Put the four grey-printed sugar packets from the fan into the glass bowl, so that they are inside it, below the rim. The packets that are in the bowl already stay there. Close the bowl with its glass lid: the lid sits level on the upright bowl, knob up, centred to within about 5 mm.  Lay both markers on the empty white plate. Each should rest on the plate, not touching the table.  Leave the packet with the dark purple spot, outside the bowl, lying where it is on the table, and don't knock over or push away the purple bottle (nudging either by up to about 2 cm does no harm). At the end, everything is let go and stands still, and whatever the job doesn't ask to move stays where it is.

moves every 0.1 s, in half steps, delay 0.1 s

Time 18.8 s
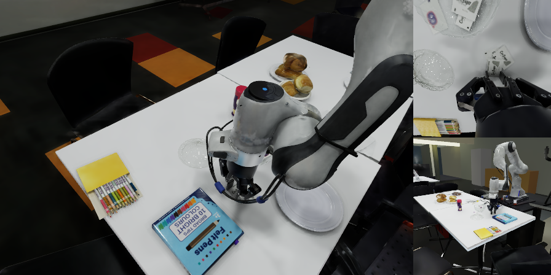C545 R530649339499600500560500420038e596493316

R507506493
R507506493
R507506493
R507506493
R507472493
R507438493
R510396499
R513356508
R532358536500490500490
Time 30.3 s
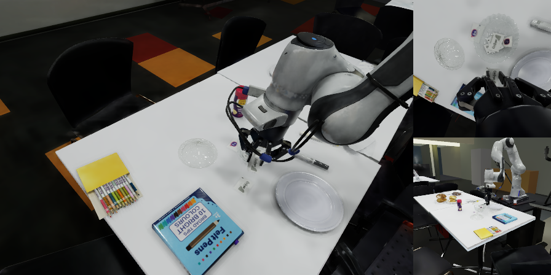C545 R545629356493600502596507472034e619481318

R522476567497510492490
R519480573495510491490
R517484573495510493490
R512488552495506493490
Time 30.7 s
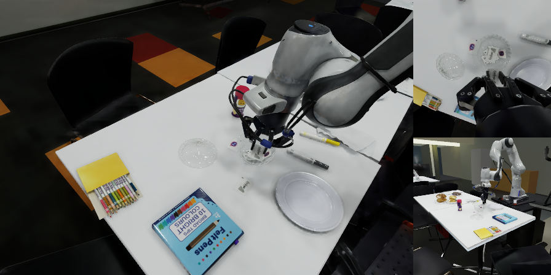C545 R548628366496600502594504465034e620482319

R507498539495504495490
R504504529495502495490
R505506527497500496490
R505506525
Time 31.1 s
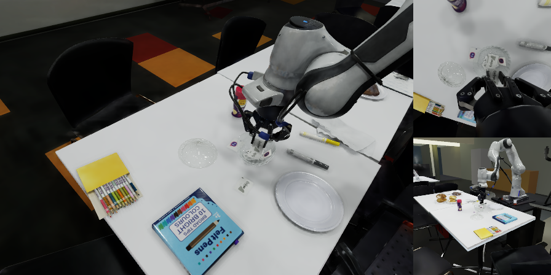C545 R549630371497600501592503462034e620484323

R505504525497500496490
R505500523
R503498523
R503496523499498494490
